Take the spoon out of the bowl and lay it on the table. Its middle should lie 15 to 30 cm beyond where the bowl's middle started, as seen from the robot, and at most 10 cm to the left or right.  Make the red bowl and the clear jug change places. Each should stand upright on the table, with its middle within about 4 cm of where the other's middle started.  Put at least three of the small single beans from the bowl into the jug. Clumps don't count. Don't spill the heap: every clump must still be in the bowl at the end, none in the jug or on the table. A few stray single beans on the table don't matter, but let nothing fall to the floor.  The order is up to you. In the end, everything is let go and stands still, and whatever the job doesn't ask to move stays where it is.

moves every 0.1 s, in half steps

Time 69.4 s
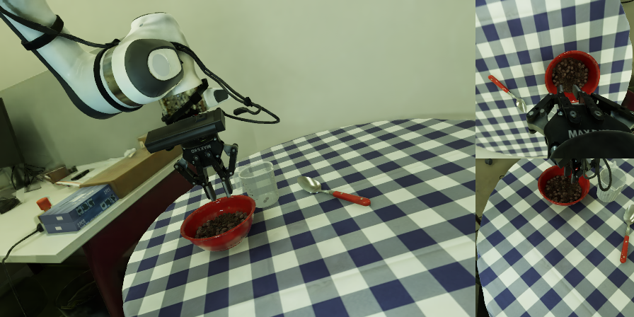C517 R472567401499600500401499511030e433424323

R503504504
R503504504
R503504504
R503504504
R502502505
R502502505
hold
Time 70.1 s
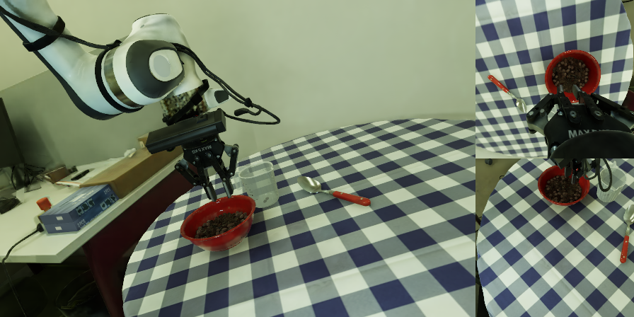C517 R472568401500600500401499511030e433424323

hold
hold
hold
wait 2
R492504480498514499493
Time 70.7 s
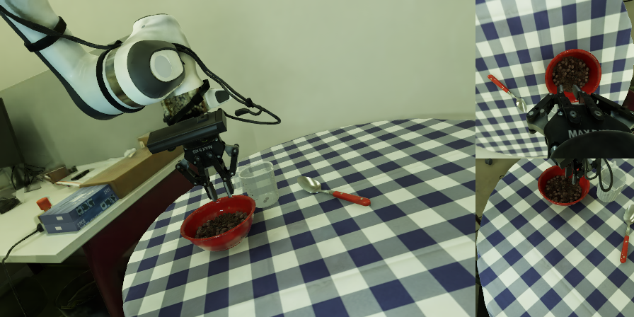C517 R472568401500600500401499512029e433424324

R486510463498528499493
R479516446498536499488
R476520435501540498493
R478520443501532498495
